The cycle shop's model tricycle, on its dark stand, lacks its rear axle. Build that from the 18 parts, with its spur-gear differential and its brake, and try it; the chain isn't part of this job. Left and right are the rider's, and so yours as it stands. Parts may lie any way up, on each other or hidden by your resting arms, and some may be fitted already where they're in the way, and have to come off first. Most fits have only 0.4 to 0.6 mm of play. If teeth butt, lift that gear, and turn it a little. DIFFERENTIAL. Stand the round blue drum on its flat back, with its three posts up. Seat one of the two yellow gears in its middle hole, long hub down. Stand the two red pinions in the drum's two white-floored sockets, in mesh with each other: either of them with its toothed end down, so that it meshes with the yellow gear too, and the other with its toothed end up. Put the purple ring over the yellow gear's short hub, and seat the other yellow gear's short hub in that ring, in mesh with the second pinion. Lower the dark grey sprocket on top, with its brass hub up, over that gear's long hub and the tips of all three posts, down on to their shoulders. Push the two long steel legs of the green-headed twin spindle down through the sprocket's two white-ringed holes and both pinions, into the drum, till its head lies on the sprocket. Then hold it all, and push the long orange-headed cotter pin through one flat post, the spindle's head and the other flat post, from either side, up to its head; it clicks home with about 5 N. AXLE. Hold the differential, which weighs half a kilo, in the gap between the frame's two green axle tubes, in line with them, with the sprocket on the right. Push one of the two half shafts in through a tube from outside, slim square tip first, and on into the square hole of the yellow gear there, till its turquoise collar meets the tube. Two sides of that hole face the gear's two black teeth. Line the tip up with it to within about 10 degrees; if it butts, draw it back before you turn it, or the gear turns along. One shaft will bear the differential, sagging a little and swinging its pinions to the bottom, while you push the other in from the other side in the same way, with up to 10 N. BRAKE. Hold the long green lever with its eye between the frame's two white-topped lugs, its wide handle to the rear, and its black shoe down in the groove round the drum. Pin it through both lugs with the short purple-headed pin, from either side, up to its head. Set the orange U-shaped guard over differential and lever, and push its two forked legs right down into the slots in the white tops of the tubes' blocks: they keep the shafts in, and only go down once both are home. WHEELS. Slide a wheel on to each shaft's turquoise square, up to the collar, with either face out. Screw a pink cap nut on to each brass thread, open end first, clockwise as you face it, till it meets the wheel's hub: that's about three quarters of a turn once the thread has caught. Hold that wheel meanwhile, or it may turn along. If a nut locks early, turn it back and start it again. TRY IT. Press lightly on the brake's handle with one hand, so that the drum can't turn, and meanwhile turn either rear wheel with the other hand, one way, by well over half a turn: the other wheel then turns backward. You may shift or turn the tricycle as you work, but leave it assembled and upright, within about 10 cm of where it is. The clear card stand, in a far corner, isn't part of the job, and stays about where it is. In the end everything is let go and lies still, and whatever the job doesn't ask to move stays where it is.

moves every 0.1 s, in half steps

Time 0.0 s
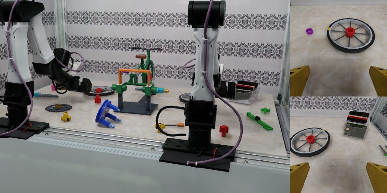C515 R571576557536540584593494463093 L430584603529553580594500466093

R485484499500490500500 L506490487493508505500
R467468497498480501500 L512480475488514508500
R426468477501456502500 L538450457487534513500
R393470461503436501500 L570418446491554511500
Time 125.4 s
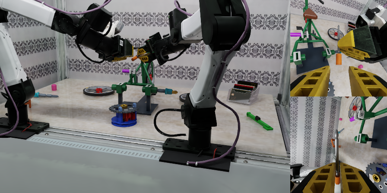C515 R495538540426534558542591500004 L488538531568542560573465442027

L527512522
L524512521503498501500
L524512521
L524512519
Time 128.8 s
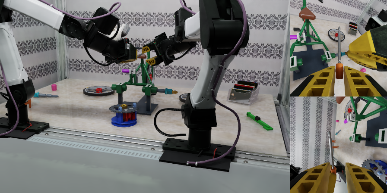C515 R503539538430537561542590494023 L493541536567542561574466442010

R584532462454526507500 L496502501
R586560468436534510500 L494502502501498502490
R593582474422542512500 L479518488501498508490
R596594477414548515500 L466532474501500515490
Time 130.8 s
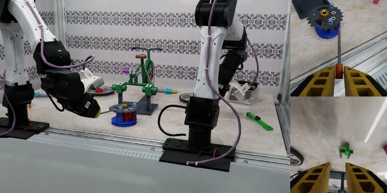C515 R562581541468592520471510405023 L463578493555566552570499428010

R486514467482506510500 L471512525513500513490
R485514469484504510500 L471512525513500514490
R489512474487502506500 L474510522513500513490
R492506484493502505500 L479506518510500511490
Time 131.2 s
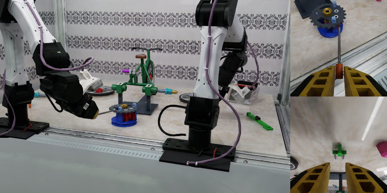C515 R560582537465592514469503405023 L461579494553566554569503428010

R495502493 L482504515509500507490
L489502510506500506490
L494500506
hold
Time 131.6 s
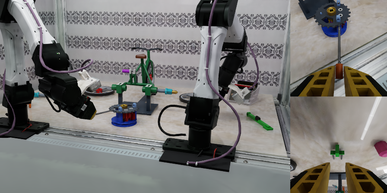C515 R560582536464592514468502405023 L459579496551566556569507428010

hold
hold
hold
R499514509504500499500
R496528512
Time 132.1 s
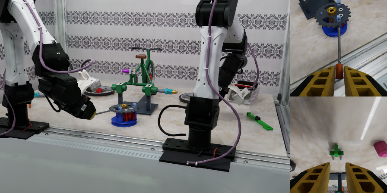C515 R560583536464592513468501405023 L459579496551566556569508428010

R494534519505500496500
R495534523507500495500
R496528525507500495500
R493524522507498495500
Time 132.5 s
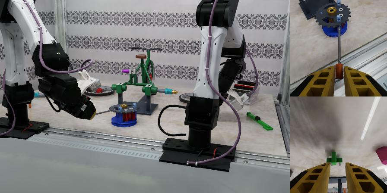C515 R559588535464592513466500406023 L459579496551566556569508428010

R493520522507496495500
R492520520505496496500
R492520520506496498500
R489520517506496498500
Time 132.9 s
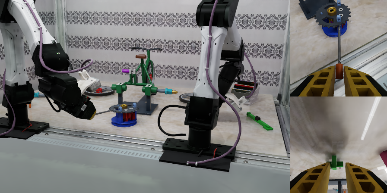C515 R558591536464592513466500406023 L459579496551566556569508428010

R493514515506496498500
R496508518505496496500
R498504520505496496500
R496504518506496498500
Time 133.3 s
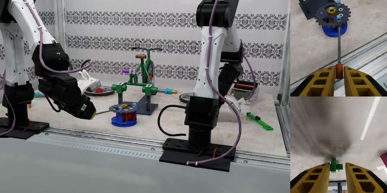C515 R557592535464592512466499406023 L459579496551566556569508428010

R498502518506496498500
R498502520508496497500
R500502517506496498500
R500500513
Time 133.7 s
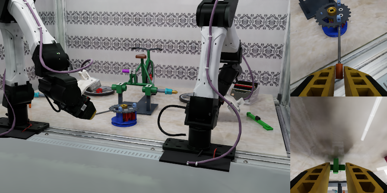C515 R557593537464592513468501405023 L459579496551566556569508428010

R501498508
R503496508
R502496506
R501496504
R501496504
R501496504
R501496504
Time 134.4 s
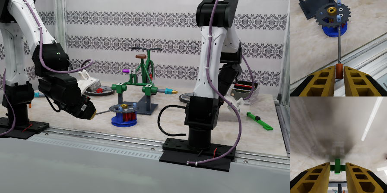C515 R557593537464592514468501405023 L459579496551566556569508428010

R499496504
hold
hold
R497500499500500500477
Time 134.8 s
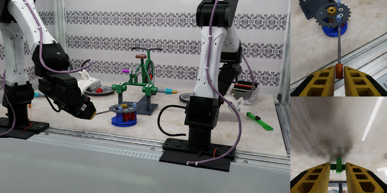C515 R557592538465593514468502405015 L459579496551566556569508428010

R497500499500500500477
R499500498500500500492
R499500498500500500493
R499500498500500500493
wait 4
R499478498
R499458498500498500493
R492442494510486492493
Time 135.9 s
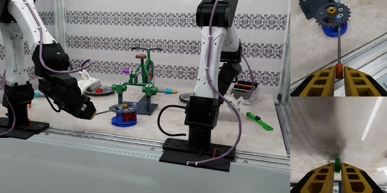C515 R557591538465593514469502405008 L459579496551566556569508428010

R482428491519474487493
R462422477533454478493
R449428463537440472493
R437438448541430465493
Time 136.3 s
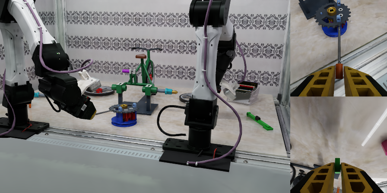C515 R551579536469592524491523403008 L459579496551566556569508428010

R438440449546424461493
R440440455551422457493
R445440462556420455493
R443446469558420453493
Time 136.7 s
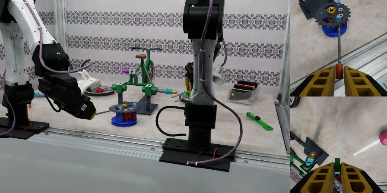C515 R538568528473589538534545418008 L459579496551566556569508428010

R442450473558422453493
R437456484560424452493
R437456494564426452493
R431462503568426453493
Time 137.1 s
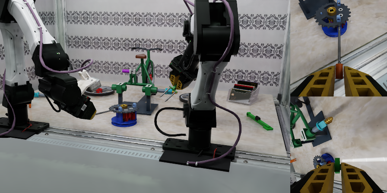C515 R525562522470582550572553455008 L459579496551566556569508428010

R427462510571426454493
R419464515573428456493
R412462522578428456493
R407464526579430460493
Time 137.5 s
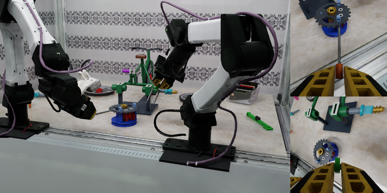C515 R510561518460573556590543508008 L459579496551566556569508428010

R404462529582430463493
R405462531582434467493
R402462530579436471493
R414462532571446480493
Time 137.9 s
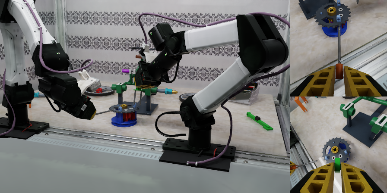C515 R494562517447564556582519554008 L459579496551566556569508428010

R424466533564456484493
R454490531549474494493
R475510526537486498493
R490504525527496503492
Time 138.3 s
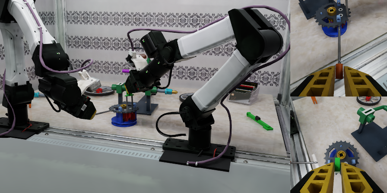C515 R488566518443561555572504570008 L459579496551566556569508428010

R491486524523500507492
R495484521518502504492
R496484518515504506492
R497486516514504504492
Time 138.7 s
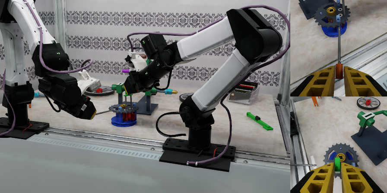C515 R487566519442558557571502570008 L459579496551566556569508428010

R499486515512504504492
R498486513512504504492
R499486511510502503492
R499486509508502504492
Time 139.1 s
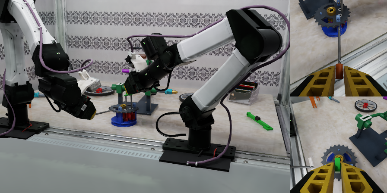C515 R487566520442556560572500570008 L459579496551566556569508428010

R498486505
R497490503
R498494501
R498496501
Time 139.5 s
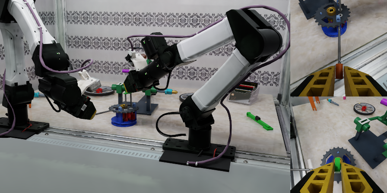C515 R487565521442554561572499569008 L459579496551566556569508428010

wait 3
R499500498
R499500498
R499502498
R499504498
R499504498
R499506498
R500506500
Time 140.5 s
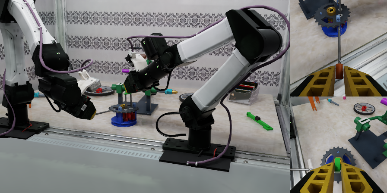C515 R487565521442554561572499569008 L459579496551566556569508428010

R500506500
R500506500
R499506498
R500508500
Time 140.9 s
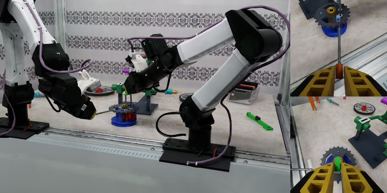C515 R487566521442554561572499569008 L459579496551566556569508428010

R500508500
R498508501
R498508501
R500510500
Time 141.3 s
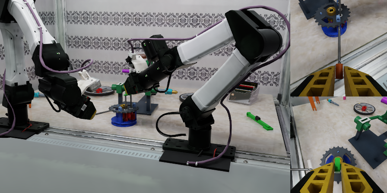C515 R487566521442553561572499569008 L459579496551566556569508428010

R500512500
R499512498
R500512500
R500512500
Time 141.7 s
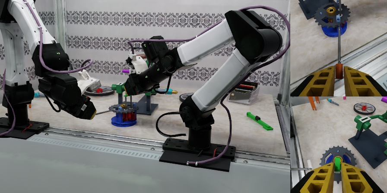C515 R487567521442553562572499569008 L459579496551566556569508428010

R500510500
R498508501
R498508501
R500508500
